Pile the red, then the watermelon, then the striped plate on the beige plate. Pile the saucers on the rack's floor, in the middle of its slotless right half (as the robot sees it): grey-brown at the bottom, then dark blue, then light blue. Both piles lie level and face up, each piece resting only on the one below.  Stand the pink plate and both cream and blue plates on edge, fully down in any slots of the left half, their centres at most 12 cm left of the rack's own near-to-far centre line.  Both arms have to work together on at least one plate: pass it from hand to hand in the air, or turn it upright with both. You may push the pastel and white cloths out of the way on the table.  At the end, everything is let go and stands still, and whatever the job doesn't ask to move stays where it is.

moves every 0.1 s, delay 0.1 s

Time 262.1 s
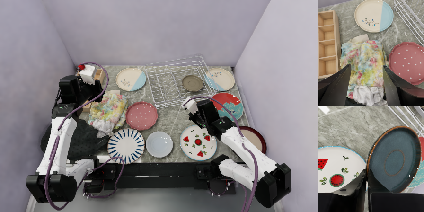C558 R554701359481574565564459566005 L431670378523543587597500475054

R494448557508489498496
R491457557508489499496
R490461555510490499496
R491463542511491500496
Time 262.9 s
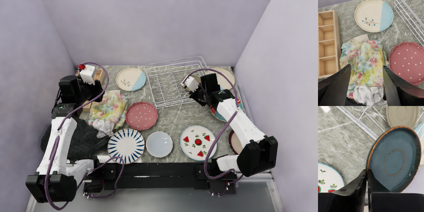C558 R554692382477577559556461573005 L431670378523543587597500475054

R490473552514494501496
R489474554515495501496
R488476564515495501496
R490475556515495501496
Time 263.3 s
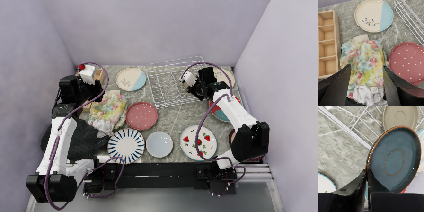C558 R552695392476580556554463576005 L431670378523543587597500475054

R491480553515496501496
R490483552515496501496
R488487559514496502496
R489483553515496502496
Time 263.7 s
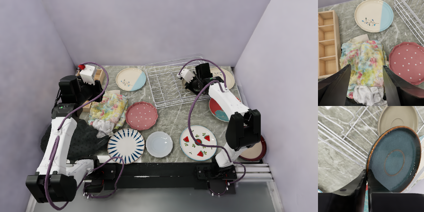C558 R551701401476581554553465577005 L431670378523543587597500475054

R491487551514496502496
R492489550513497501496
R491492556513497501496
R492488550514497501496
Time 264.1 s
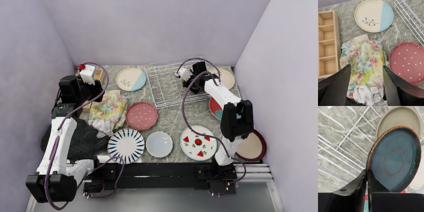C558 R550709409476582551553467578005 L431670378523543587597500475054

R494490545513497501496
R495485541513498501496
R495482543514498501496
R495483540514498502496
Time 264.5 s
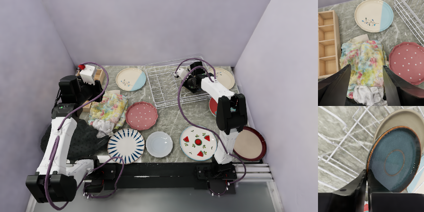C558 R549716414476584549553469579005 L431670378523543587597500475054

R495484533514497501496
R495482530515497502496
R495479529515497502496
R495482527514497501496
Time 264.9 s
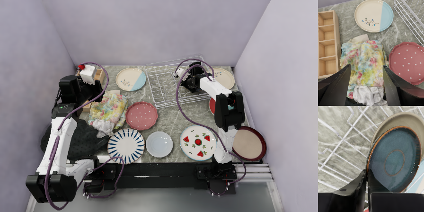C558 R549719417476584549553469579005 L431670378523543587597500475054

R496487523512497501496
R497491521511497500496
R497493519511497500496
R497493519511497500496
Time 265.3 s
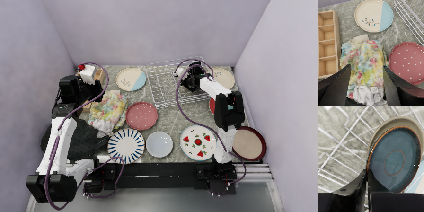C558 R549720418475582551553467578005 L431670378523543587597500475054

R497489520511497500496
R497488518510498500496
R497487517509498500496
R497487517509498500496
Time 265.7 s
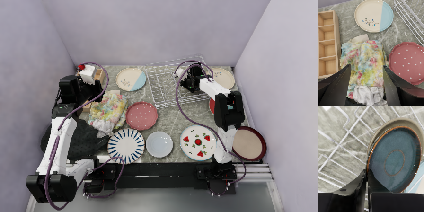C558 R549721419475581552552466578005 L431670378523543587597500475054

R498487517509498500496
R498487517509498500496
R498487516509498500496
R498487514508499500496
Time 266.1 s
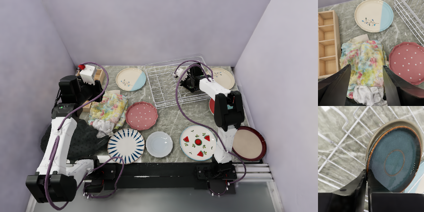C558 R549721420475581554552464578005 L431670378523543587597500475054

R499489511506499500496
R499492507504500500496
R499494504
R499495502
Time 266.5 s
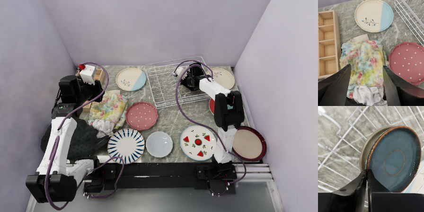C558 R548719423474578557551461576005 L431670378523543587597500475054

R500496501
R500496501
R500496501
R500496501
R500496501
R500496501
R500496501
R501497501
R501497501
R501497501
R500498500
hold
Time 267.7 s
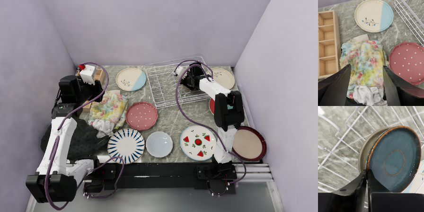C558 R548718423474577558551460576005 L431670378523543587597500475054

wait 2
R501506498501500498496
R502511498503500497496
R502515498504500496496
R502516497503500496496
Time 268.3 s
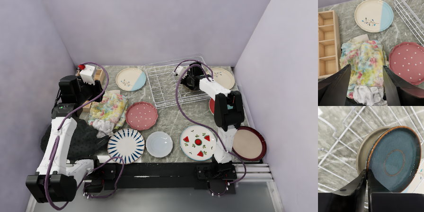C558 R549718424475576560551458575005 L431670378523543587597500475054

R500515496502499496496
R498512498502498497496
R497515497502498498496
R496517495501497498496
